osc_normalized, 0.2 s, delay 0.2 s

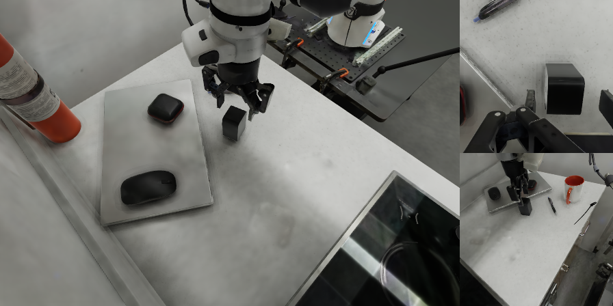R 620 67 88, 1 -1 -100, -37 93 -1, 68. Camera 861 312 530, -32 -35 -88, -74 67 0

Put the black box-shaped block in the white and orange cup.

[0.002, 0.002, -0.021, 0.000, 0.000, 0.000, -0.63]
